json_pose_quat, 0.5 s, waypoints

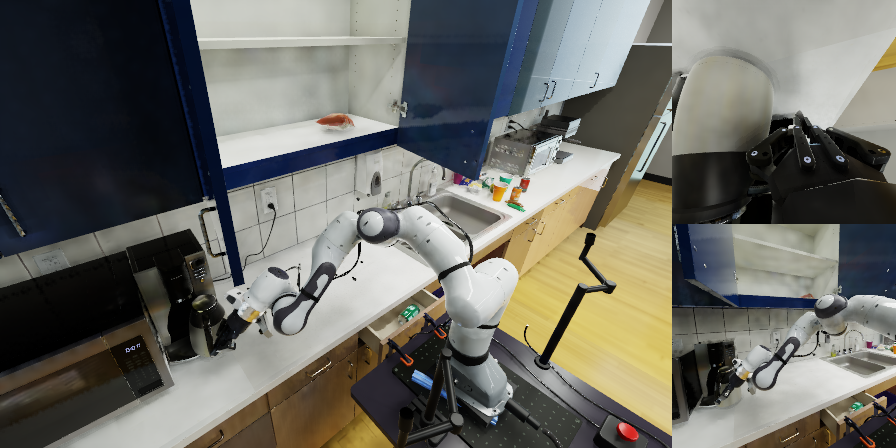R 532 578 101, 17 68 -71, -97 25 1, 12. Camera -247 695 994, 67 -54 -52, -63 -78 0
{"arm": {"position": [0.532, 0.578, 0.101], "rotation": [0.299, -0.564, 0.733, 0.235], "gripper": 0.012}}

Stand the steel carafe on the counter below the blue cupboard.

{"arm": {"position": [0.528, 0.566, 0.113], "rotation": [0.298, -0.576, 0.721, 0.242], "gripper": 0.000}}
